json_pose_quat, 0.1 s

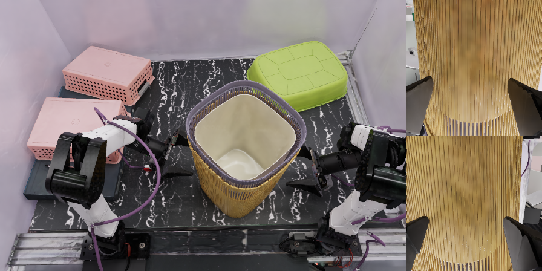R 188 -203 129, -4 88 -48, -100 -3 3, 92. L 220 76 136, -22 -85 -47, 97 -24 -1, 92. Camera -193 23 952, 52 2 -85, -1 -100 -3
{"right": {"position": [0.188, -0.203, 0.129], "rotation": [0.347, -0.613, 0.602, 0.377], "gripper": 0.092}, "left": {"position": [0.220, 0.076, 0.136], "rotation": [0.313, 0.674, 0.531, -0.408], "gripper": 0.092}}

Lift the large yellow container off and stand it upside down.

{"right": {"position": [0.193, -0.186, 0.135], "rotation": [0.357, -0.608, 0.605, 0.369]}, "left": {"position": [0.217, 0.060, 0.136], "rotation": [0.315, 0.672, 0.533, -0.406]}}
